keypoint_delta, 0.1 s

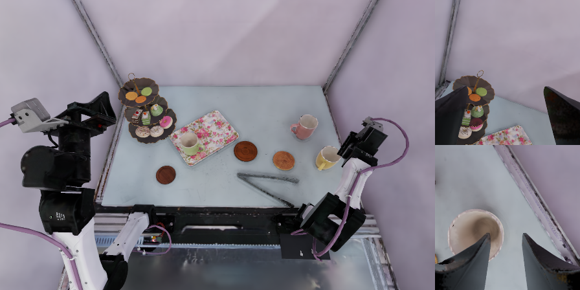R 509 789 426, 41 65 64, 84 -1 -54, 32. L -319 398 357, -17 -26 95, 92 -37 7, 83. Camera 951, -2 86 51, 100 2 0

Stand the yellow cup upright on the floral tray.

R499518500493507493487508500 L500504504504504503496507500
